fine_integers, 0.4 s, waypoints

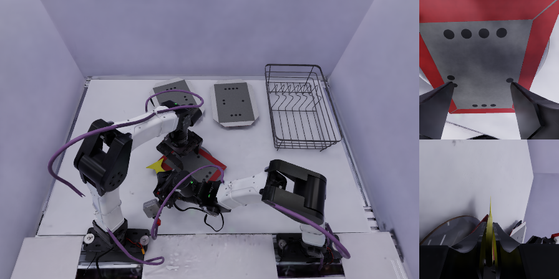R 190 184 81, 30 85 -43, 39 30 87, 7. L 278 98 56, 5 6 -100, 79 -62 0, 74. Camera -129 14 855, 52 1 -85, 3 -100 1
19032,18393,8098,7962,24995,16637,696,27805,9832,5587,-27954,-13635,-1011,7425

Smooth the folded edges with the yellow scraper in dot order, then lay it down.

19097,18376,7489,7873,25124,16598,0,26848,11201,1725,-27022,-13031,-712,7539
